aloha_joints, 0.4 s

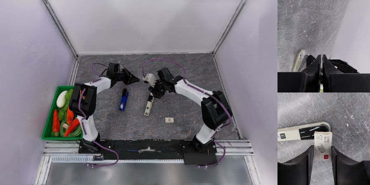R joints 32 98 68 -29 -17 -30, 319 -62 93, 26 52 -81, 91 -41 3, 31. L joints -15 110 67 3 37 -63, 418 54 118, 44 -75 -50, 25 -43 87, 0. Camera -162 16 963, 49 3 -87, 0 -100 -3
[-0.264, 1.919, 1.177, 0.047, 0.649, -1.102, 0.00, 0.552, 1.714, 1.193, -0.511, -0.298, -0.520, 0.39]

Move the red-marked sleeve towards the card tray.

[-0.264, 1.919, 1.177, 0.047, 0.649, -1.102, 0.00, 0.481, 1.832, 1.333, -0.427, -0.132, -0.229, 0.36]
